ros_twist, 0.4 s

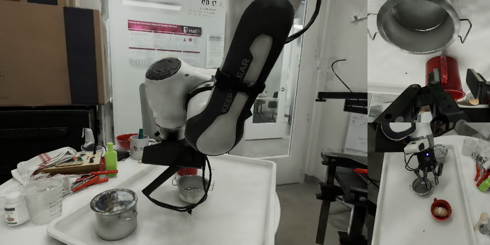R 594 -59 98, 16 -61 -78, 97 23 2, 40. Camera 350 485 331, 39 -90 -18, -92 -40 1

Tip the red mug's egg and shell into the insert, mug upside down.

twist: {linear: {x: -0.002, y: -0.020, z: -0.007}, angular: {x: -0.07, y: 0.01, z: 0.04}}
gripper: {position: 0.040}
